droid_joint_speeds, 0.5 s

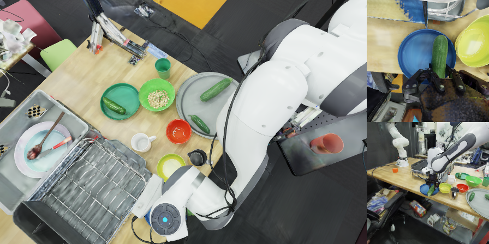R joints 5 60 18 -79 -23 136 -102, 680 229 36, 1 -2 -100, -76 -65 1, 44. Camera 615 165 854, -9 -27 -96, -94 33 0

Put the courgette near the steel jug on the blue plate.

[0.00, 0.00, 0.01, 0.00, -0.02, 0.00, 0.02, 0.51]
